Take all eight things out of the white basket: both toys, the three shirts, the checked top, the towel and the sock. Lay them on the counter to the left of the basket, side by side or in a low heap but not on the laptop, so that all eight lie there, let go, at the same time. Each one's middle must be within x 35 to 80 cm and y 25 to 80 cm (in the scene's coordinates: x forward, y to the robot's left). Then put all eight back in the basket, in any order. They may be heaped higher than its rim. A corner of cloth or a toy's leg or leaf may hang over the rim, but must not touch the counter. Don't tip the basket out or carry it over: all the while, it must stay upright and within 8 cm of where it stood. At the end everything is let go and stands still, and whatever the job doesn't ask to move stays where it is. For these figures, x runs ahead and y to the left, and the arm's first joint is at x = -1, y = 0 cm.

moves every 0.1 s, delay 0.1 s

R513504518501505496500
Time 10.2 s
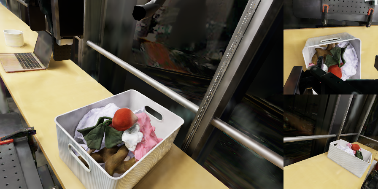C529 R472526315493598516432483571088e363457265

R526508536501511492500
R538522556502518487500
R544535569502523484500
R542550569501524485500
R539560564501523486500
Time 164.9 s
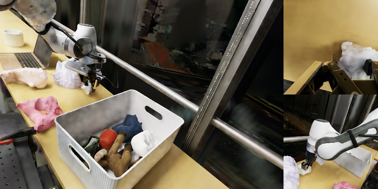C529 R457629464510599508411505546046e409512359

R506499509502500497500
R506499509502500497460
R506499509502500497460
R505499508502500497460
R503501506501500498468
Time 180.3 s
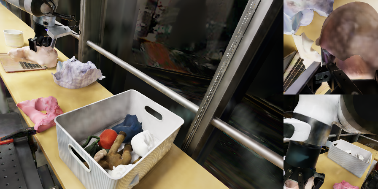C529 R392590466478597511475505403050e399484347

R570455435496510504490
R567461431496510503490
R565462429496510503490
R564463429497510503490
R563464429497510503490
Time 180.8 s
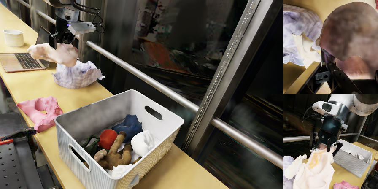C529 R421579452479597512463504407050e405473335

R562466430497510503490
R561467431497510504490
R561469433498510504490
R561470435498510504490
R561472437499510504490
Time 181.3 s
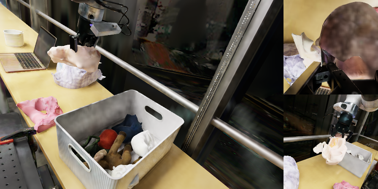C529 R455569429481597514450503414050e408466322

R561474439499510505490
R561476442499510505490
R562476445500510505490
R564479448500510505490
R565482451501510505490
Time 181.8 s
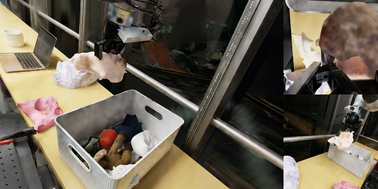C529 R484564407484598516438503421050e413465315

R567491454501510506490
R569498457501510506490
R569511460501508506490
R568520463501507506490
R559535469501503506490
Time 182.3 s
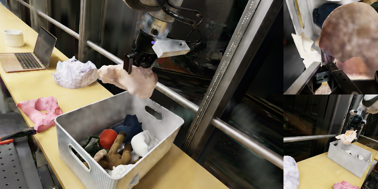C529 R513565387487598517428503430050e423470313

R551546475502501506490
R533558486502499506490
R520566496503499505490
R509558504503500504490
R502547508503501503490
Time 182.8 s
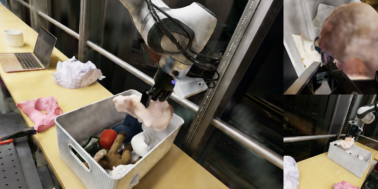C529 R529589377484597516428499431050e437483315

R500527509503501502490
R500511509504501502490
R499505508504501502490
R499504507504501502490
R499504507504501502490
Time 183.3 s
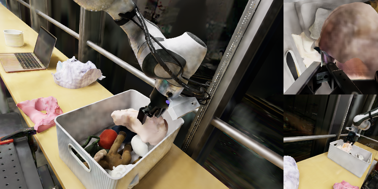C529 R529603377484597516428499431050e441489317

R499504507503501502490
R498501506503501502490
R498498506503501502490
R498496506503501503525
R497495506503501503525
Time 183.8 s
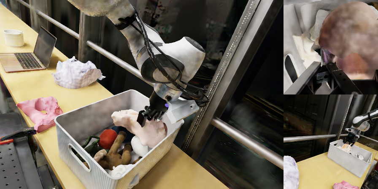C529 R530606377484597516428500431050e442491318

R497494506503501503525
R497494505503501502518
R498495502502500502508
R498496499
R498497497
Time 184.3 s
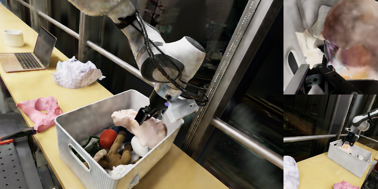C529 R530605379484597519427501431075e442491318

R498498497
R498499499
R498499500
R498499501
hold
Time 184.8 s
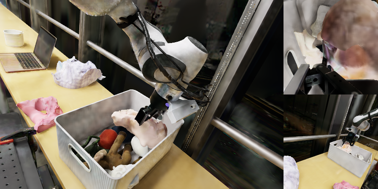C529 R529604379482597519427500431075e443491317

hold
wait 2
R499479499
R498459499
R492435501499501500500
R486419502499503499500
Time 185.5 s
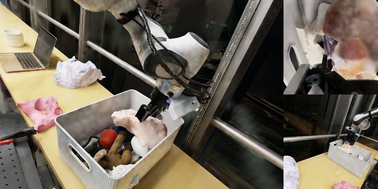C529 R529599380482596519428500431075e441489317

R468422506497511498500
R451433510495518497500
R427457515492529497500
R410476516489537496500
R407497514488541494492
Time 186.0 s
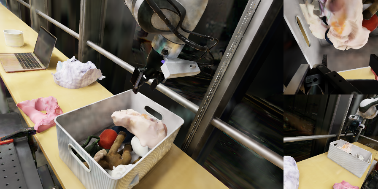C529 R517573387485597521417499444075e428474314

R407510510488541493492
R410520506488541494488
R415524505489541494494
R419527506489542495489
R422528508490541495494
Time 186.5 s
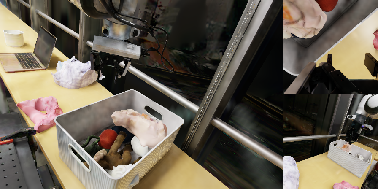C529 R483577397494599509400495491060e409463314

R423530511491541496489
R424531513491541496494
R424532515492541497493
R425533518492540498500
R427535520493539499500
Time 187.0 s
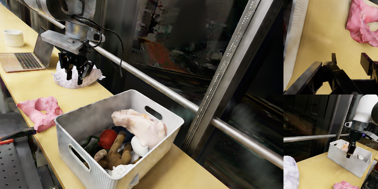C529 R451588404495600497409497542046e401462318

R429538521493539500500
R435537520494536501500
R440536519496533502500
R453530518498524501500
R463524516500516500500
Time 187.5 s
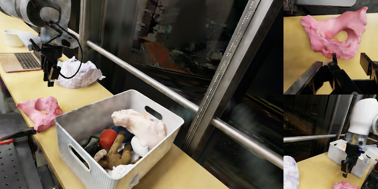C529 R423599410489599490435500576046e397464326

R478516512501509499500
R488511509501505498500
R496506507502503498500
R499505506502503498500
R500504506502502498500
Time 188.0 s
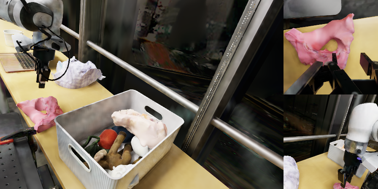C529 R415604413487599490441500581046e396466329

R500504505502502498500
R500504505502502498500
R500504505502502498500
R499504503
R499504501
R500503499
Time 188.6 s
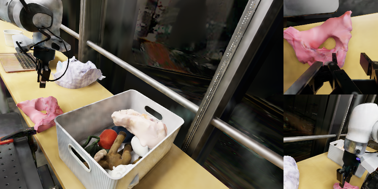C529 R415604414488599492442500582046e396466329

R501501498
R502500497
R502499497
R502499497
R501499498
R501499498
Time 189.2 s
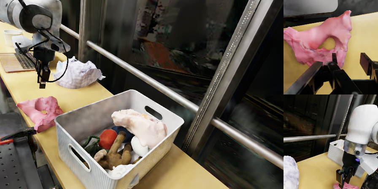C529 R415605415488599492443500582046e396467330

R500498498
R500498499
R500498499
R501498499
R501498499
R498518497499499500500
R495539496499497499500
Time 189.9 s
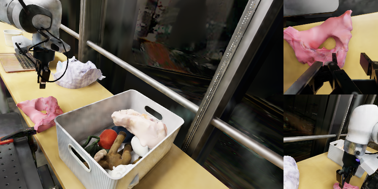C529 R415605414489599492442500582046e396467331

R493556496498496499500
R492567498498495499500
R496563501498497500500
R500554504
R503537506
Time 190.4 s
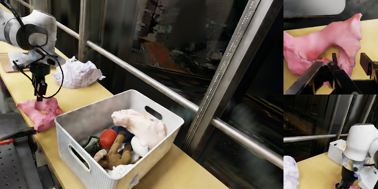C529 R413622411491599490439502579046e397473337

R504522509
R504512511
R503507511
R503506510
R502507508
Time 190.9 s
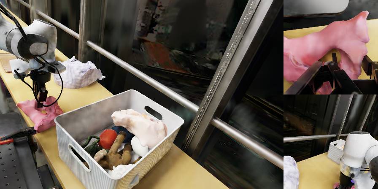C529 R413628411491599490439502580046e398476341

R502507507500499500460
R501506506500499500460
R501505504500499501460
R501503503500500501468
R500501501500500501478
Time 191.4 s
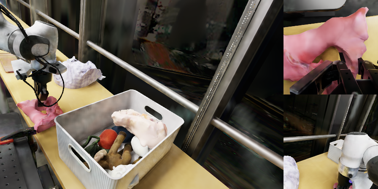C529 R414629413491599491439502579021e399478342

R500501499500500501481
R499501498499500501482
R499501498499500501483
R499501498499500501483
R499501498
R499501498
R499501498
R499501498
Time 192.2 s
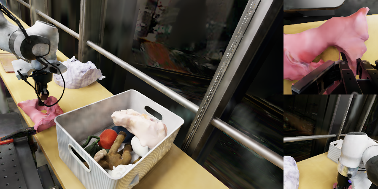C529 R414629413491599491439502579016e399478343

R499501498
R499501498
R499501498
R499501498
R500481497
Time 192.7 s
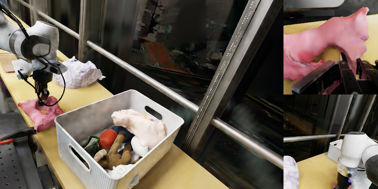C529 R414629413491599490439502579016e399478342

R501461497
R505433494
R509409494
R516391489503499498490
R521384482504499497490
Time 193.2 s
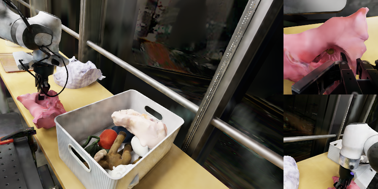C529 R415617413489599487439503579016e398472336

R525387472505499496490
R528394465505498495490
R533402459505498494490
R537408456505497493490
R545418450505497491490
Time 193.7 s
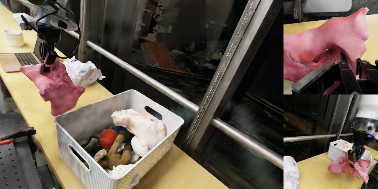C529 R425583408491599491438501578016e393459316

R550425446506496490490
R558441440506496490490
R564453436507496489490
R568473432507496489490
R569487431507495489490
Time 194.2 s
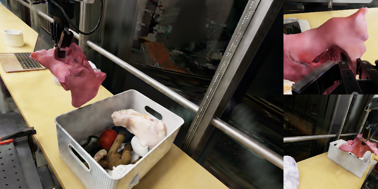C529 R448557389499600497435501576016e388453295

R568506436508495488490
R566520441509495488490
R558539449508495489490
R552553455507495489490
R541568466505496491490
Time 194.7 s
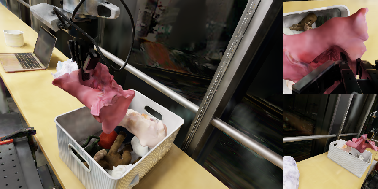C529 R474563365506600505432501573016e389453288

R533578476503497493490
R523581487502498495490
R517580496502499496490
R512565501502499496490
R509550504502499496490
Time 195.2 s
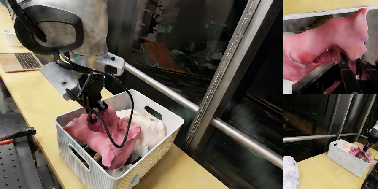C529 R483591355509599507430502572016e399456299

R505532505502499496490
R504518506502499497490
R504512506502500497490
R505511505503500497490
R505509505503500497490
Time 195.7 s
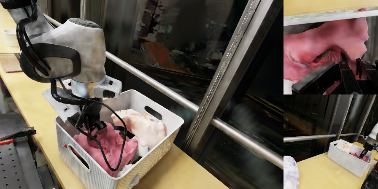C529 R484607355510599506430503572016e408461311

R505508505503499496490
R505503505502499496490
R504499505502499497490
R503497505502500497516
R503495504502500497516
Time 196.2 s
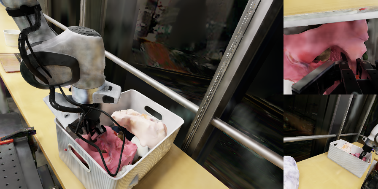C529 R485611355510599506430503571016e410463314

R503495504502500497516
R503494505502500497508
R503493505503500497500
R502494504502500498500
R500495502
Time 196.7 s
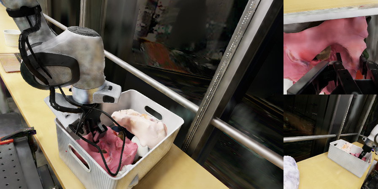C529 R486611356512599507430503571032e411463314

R499496500
R498496500
R498497499
R497497499
R497498499
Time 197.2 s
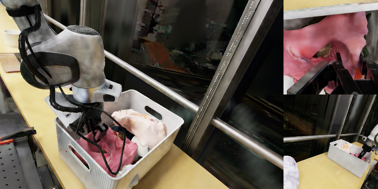C529 R486611356513599508430503571032e410463313

R497499499
R498500499
hold
hold
hold
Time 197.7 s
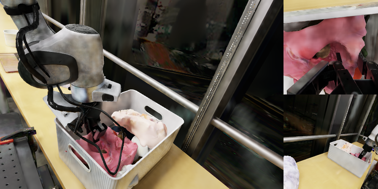C529 R486610356513599508430503571032e409462312

hold
R500478502
R499457504
R494433514500502501500
R488416524500504502500
R479419546501513504500
R472429563501520506500
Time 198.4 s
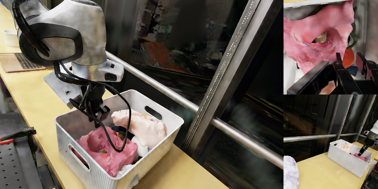C529 R484593361513599510431502572032e402458305

R468452578502527508500
R468472587501530509500
R469490591501532509508
R471501594502533510508
R473510596503534510510
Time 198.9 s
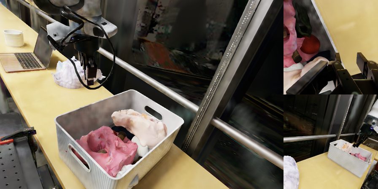C529 R472574386508599513454492588034e395455301

R475514597503534509505
R475517598504534508510
R475517599505534508505
R474517601506534507510
R475518603507534505505
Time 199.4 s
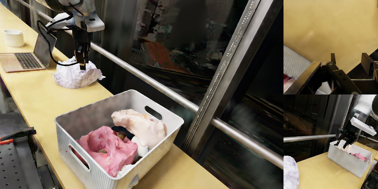C529 R457575423504598520498480598050e397462319

R475519604508533504506
R475520605508533503500
R475521604508533502500
R477521604508533500500
R479520599508531499500
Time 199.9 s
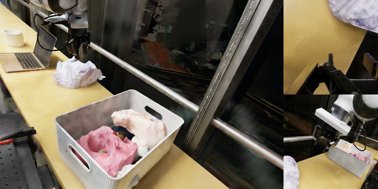C529 R444578456507596528538471588057e395473337

R481520594507528497500
R486518580505520497500
R490516566502514496500
R496514545499507497500
R500511530498503497500
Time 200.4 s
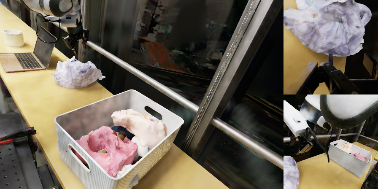C529 R435582484515593534560465572057e390488353

R502509518498502497500
R502508511498502497500
R500508508497502498500
R499508506497502498500
R499508505497502498500
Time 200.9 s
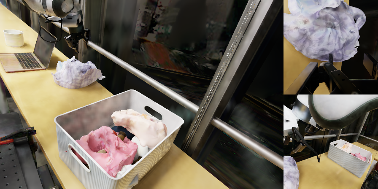C529 R436582488516593534560464571057e390494357

R499507506498501498500
R499504505
R499501504
R500498502
R501497500
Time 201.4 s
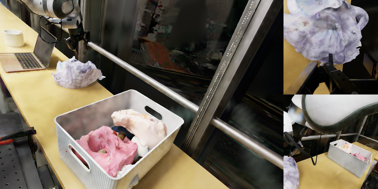C529 R435585490518593531560465571057e390498359

R501497498
R501498498
R500500497
R499500497
R499500498
R499500498
R499500498
R499500498
R499520497
R500540496500501500500
